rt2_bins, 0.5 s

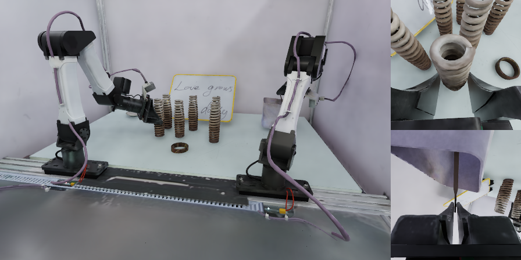R 531 -383 172, 49 40 -77, -84 45 -30, 4. L 335 133 82, 49 -81 -31, -85 -52 1, 48. Camera -598 -197 403, 92 17 -36, 18 -98 0

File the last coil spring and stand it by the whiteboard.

0 127 128 126 130 129 128 182 128 128 129 128 128 128 10
